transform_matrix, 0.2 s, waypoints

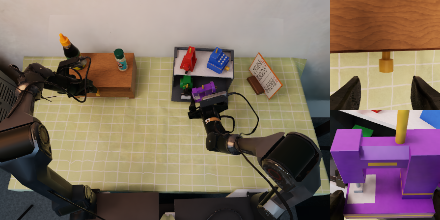R 372 -115 102, 89 8 -44, 20 -96 21, 76. L 385 323 132, 27 -37 -89, 1 -92 39, 42. Camera -13 19 861, 40 2 -91, 2 -100 -1
right matrix: 0.404 0.196 0.894 0.372 0.277 -0.957 0.085 -0.115 0.872 0.214 -0.441 0.102; gripper: 0.076
left matrix: 0.964 0.009 0.266 0.385 0.110 -0.922 -0.370 0.323 0.242 0.386 -0.890 0.132; gripper: 0.042

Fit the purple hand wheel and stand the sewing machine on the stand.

right matrix: 0.491 0.060 0.869 0.392 0.117 -0.993 0.002 -0.135 0.863 0.100 -0.495 0.078; gripper: 0.035
left matrix: 0.964 0.009 0.266 0.385 0.112 -0.922 -0.372 0.323 0.242 0.388 -0.889 0.132
